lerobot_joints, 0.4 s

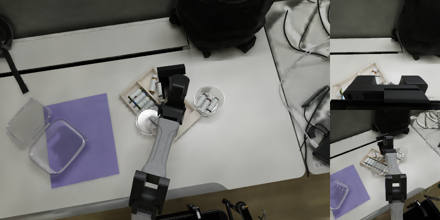R joints -25 157 135 -15 -18 -14, 632 -251 74, 82 -4 -57, -4 -100 1, 19. Camera 251 -164 1089, 27 -5 -96, -18 -98 0
{"j1.pos": -25.3, "j2.pos": 157.3, "j3.pos": 135.4, "j4.pos": -15.0, "j5.pos": -18.3, "j6.pos": -14.0, "grip.pos": 26}

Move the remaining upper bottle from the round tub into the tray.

{"j1.pos": -24.5, "j2.pos": 162.3, "j3.pos": 138.4, "j4.pos": -15.3, "j5.pos": -19.9, "j6.pos": -14.8, "grip.pos": 20}
